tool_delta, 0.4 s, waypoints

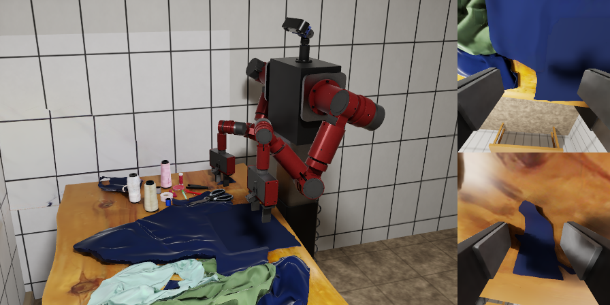R -32 863 1961, 0 100 0, -59 0 81, 55. L 109 713 1359, -1 100 0, -35 0 94, 78. Camera 875, 0 34 94, 100 0 0

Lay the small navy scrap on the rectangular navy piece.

R500501499500500500491
